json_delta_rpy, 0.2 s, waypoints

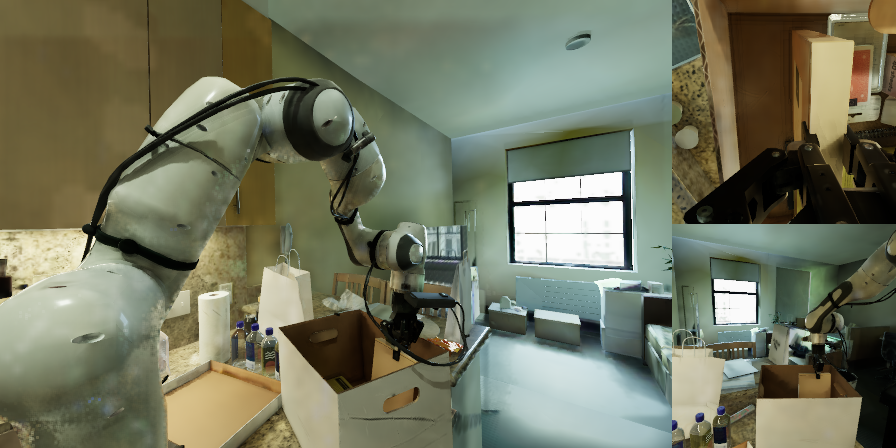R 581 -76 230, -15 6 -99, -90 42 16, 21. Camera -80 -375 574, 80 60 0, 60 -80 -2

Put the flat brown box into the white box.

{"arm": {"position": {"x": -0.1, "y": 0.4, "z": -0.1}, "rotation": {"roll": 0.1, "pitch": 0.0, "yaw": -0.1}, "grip": 0.45}}
